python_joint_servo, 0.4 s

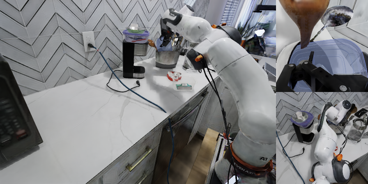R joints -23 58 -47 -44 68 123 71, 718 -576 201, 64 -18 -75, 51 -63 58, 87. Camera 150 513 458, 49 -69 -53, -80 -60 5
arm.servo_j([-0.402, 1.011, -0.826, -0.774, 1.180, 2.143, 1.244])
arm.gripper.move(0.087)

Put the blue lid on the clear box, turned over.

arm.servo_j([-0.381, 0.955, -0.889, -0.785, 1.099, 1.981, 1.528])
arm.gripper.move(0.078)
